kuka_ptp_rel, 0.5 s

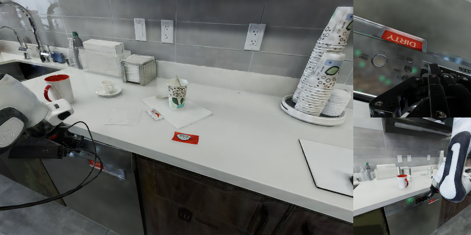R joints 10 24 -3 -157 -1 206 -12, 465 55 -89, 40 3 -92, -32 94 -11, 1. Camera 164 -463 361, 78 32 -53, 40 -92 3

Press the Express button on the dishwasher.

PTP_REL {A1 0.45, A2 -0.10, A3 -0.53, A4 -0.04, A5 -0.54, A6 -0.09, A7 0.51}
GRIP(0.0)
